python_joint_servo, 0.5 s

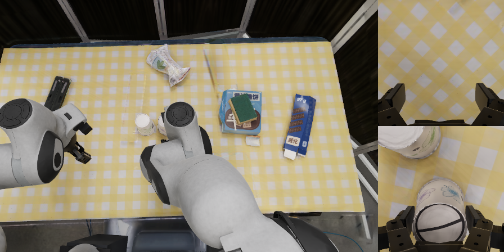R joints 37 11 -12 -144 6 155 -44, 424 -54 68, 0 1 -100, 33 -95 -1, 57. L joints 21 -22 -20 -159 -11 138 6, 368 264 174, 0 0 -100, -65 -76 0, 76. Camera 209 -91 1012, 29 2 -96, 6 -100 0
right.servo_j([0.651, 0.190, -0.204, -2.516, 0.106, 2.705, -0.763])
right.gripper.move(0.057)
left.servo_j([0.358, -0.384, -0.346, -2.783, -0.192, 2.410, 0.107])
left.gripper.move(0.076)

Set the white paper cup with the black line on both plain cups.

right.servo_j([0.662, 0.075, -0.226, -2.512, 0.039, 2.582, -0.711])
left.servo_j([0.359, -0.378, -0.347, -2.780, -0.191, 2.412, 0.106])
